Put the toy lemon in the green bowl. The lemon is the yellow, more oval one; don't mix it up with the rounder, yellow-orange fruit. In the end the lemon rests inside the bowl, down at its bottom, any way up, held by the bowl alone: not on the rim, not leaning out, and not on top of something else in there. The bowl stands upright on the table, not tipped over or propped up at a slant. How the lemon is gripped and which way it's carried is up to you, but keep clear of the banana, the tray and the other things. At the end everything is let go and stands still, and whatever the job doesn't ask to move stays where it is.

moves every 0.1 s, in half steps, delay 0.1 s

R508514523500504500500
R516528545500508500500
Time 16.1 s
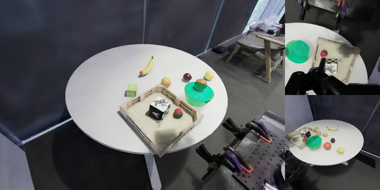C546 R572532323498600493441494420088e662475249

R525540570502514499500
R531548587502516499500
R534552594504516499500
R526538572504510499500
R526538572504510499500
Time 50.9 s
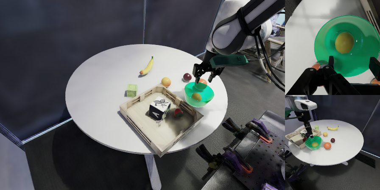C546 R577616385501600500401501486064e613471306

done
